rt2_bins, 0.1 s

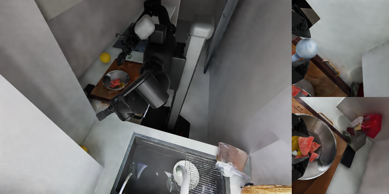R 357 -49 448, 46 49 -74, 57 -80 -18, 41. L 237 318 347, 40 -36 -84, 71 -47 53, 44. Camera -134 786 1182, 18 -60 -78, -96 -28 0

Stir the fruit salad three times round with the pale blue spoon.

0 119 143 137 132 135 122 160 139 110 132 117 123 131 255
